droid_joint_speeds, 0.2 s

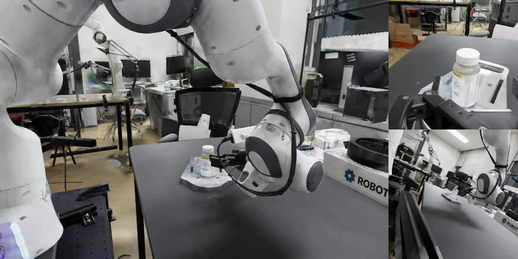R joints -42 52 31 -107 49 106 33, 539 118 122, -10 98 -16, 100 10 1, 88. Camera 142 -552 410, 40 88 -25, 91 -41 0

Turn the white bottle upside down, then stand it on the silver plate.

[0.01, 0.00, 0.00, 0.00, 0.01, 0.01, -0.02, 0.00]
